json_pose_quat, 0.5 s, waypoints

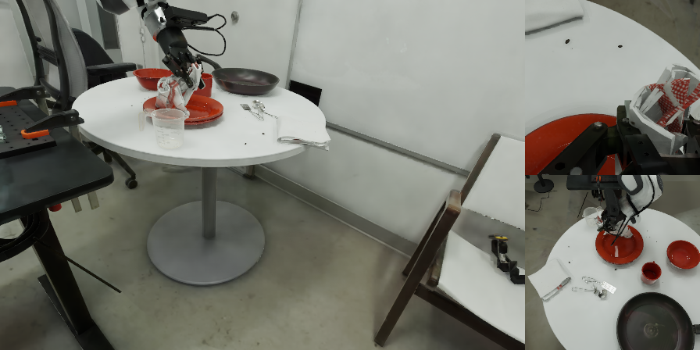R 534 -101 130, 4 -72 -69, -98 -15 10, 35. Camera 19 -754 353, 69 50 -53, 64 -76 11
{"arm": {"position": [0.534, -0.101, 0.130], "rotation": [0.290, 0.710, -0.585, 0.263], "gripper": 0.035}}

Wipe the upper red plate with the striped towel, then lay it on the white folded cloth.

{"arm": {"position": [0.540, -0.099, 0.127], "rotation": [0.288, 0.705, -0.585, 0.280], "gripper": 0.001}}
